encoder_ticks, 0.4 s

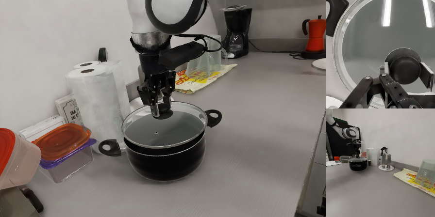R joints 14 27 4 -105 -5 132 22, 617 193 173, 0 -1 -100, 0 100 -1, 46. Camera 249 595 442, 60 -67 -44, -78 -62 -12
2209,2356,2090,855,1995,3547,2297,46

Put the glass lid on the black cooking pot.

2206,2356,2091,850,1999,3556,2293,6
